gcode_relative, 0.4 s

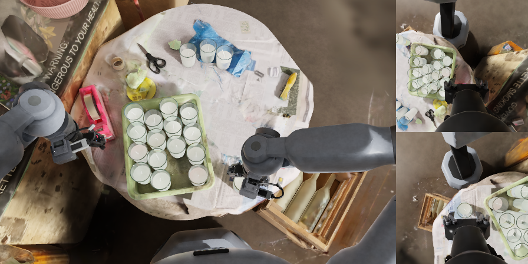R 298 -150 108, 0 0 -100, 39 92 0, 82. L 404 314 211, 0 0 -100, -25 97 0, 77. Camera 130 19 1038, 35 -3 -94, -10 -100 0

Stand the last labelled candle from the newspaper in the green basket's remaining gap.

T1 G91 G1 X1.6 Y-0.1 Z-25.8 A0.1 B-0.2 C0.1 S79.6
T2 G91 G1 X0.0 Y0.0 Z0.0 A0.0 B0.0 C0.0 S76.6
